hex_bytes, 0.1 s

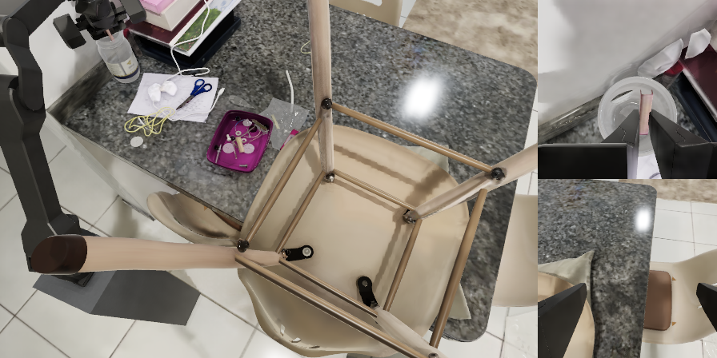R 473 371 167, 26 65 71, 94 0 -34, 86. L -396 502 665, -31 82 48, 83 -1 56, 5. Camera 648, 0 89 46, 100 0 0

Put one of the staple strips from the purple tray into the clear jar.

8008008008008008000008078017F9800800800BAA
